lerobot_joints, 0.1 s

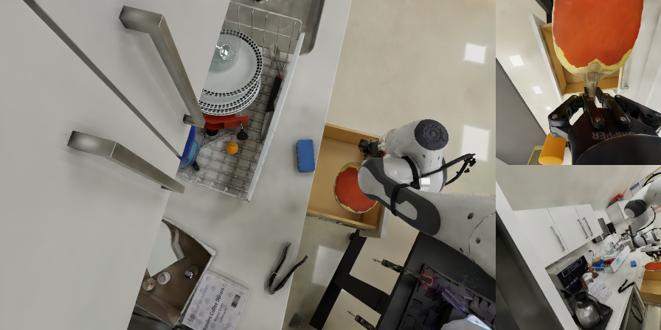R joints -6 39 -31 -120 31 157 24, 446 -385 24, 0 -13 -99, 99 11 -1, 25. Camera 688 9 938, 10 -18 -98, -87 -50 0
{"j1.pos": -6.1, "j2.pos": 38.5, "j3.pos": -30.9, "j4.pos": -120.2, "j5.pos": 31.0, "j6.pos": 156.9, "j7.pos": 23.7, "grip.pos": 29}

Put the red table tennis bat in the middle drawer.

{"j1.pos": -13.4, "j2.pos": 43.5, "j3.pos": -25.1, "j4.pos": -117.3, "j5.pos": 33.7, "j6.pos": 161.9, "j7.pos": 16.0, "grip.pos": 1}
